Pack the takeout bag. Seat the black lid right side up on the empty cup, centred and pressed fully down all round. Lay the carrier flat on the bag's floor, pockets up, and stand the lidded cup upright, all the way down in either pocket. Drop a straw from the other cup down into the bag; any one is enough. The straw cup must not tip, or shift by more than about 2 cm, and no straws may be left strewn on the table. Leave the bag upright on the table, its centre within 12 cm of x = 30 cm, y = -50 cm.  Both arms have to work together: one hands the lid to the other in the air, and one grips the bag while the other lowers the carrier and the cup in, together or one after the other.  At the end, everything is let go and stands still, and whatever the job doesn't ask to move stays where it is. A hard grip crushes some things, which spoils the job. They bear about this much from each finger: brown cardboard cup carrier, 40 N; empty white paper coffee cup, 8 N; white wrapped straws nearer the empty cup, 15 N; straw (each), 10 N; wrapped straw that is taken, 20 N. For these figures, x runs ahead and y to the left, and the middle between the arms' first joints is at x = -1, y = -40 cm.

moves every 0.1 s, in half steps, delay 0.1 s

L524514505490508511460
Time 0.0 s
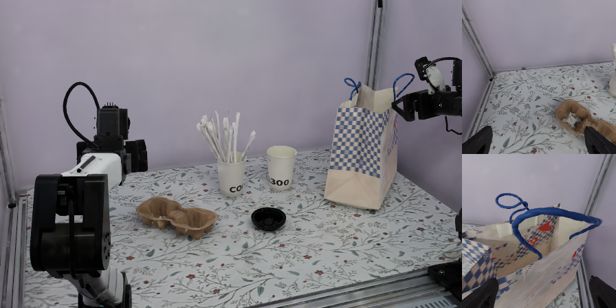C524 R614608581455524586588496547090 L435618520477532592597505522090

L549526511479516519460
L569538515470524528460
L576538516467526534469
L571524516471526538476
L569518515475526539490
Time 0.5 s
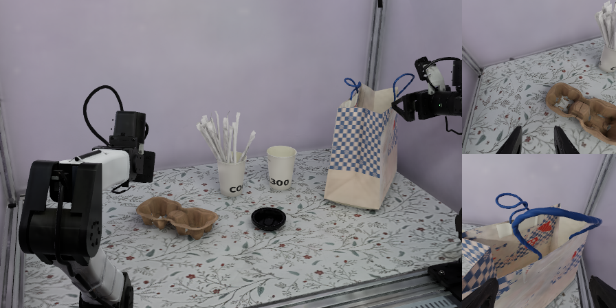C524 R614608581455524586588496547090 L446627522485544589598518508026

L567518515475528539500
L567522515475528539500
L567522513477530539500
L571522514477532539500
L571522514477534539500
